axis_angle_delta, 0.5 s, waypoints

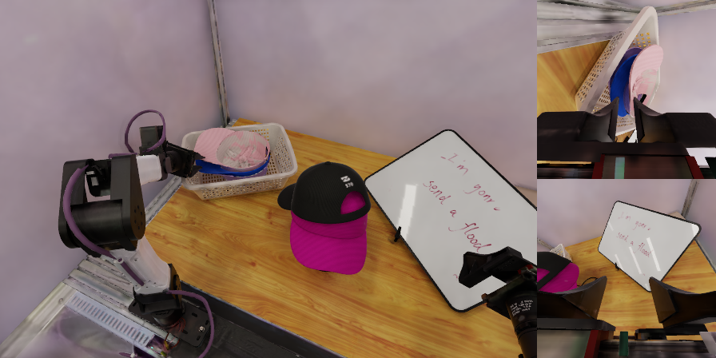R 262 -278 236, 98 6 -21, 0 -96 -29, 85. L 379 456 124, 78 18 -60, 61 -5 79, 26. Camera -121 -4 732, 62 28 -73, 41 -91 -1

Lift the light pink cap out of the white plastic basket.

right position: 0.0 0.0 0.0; rotation: 0.03 -0.78 -0.62 0.1
left position: 2.1 0.2 -1.1; rotation: 0.38 -0.89 -0.26 0.7; gripper: 2.6
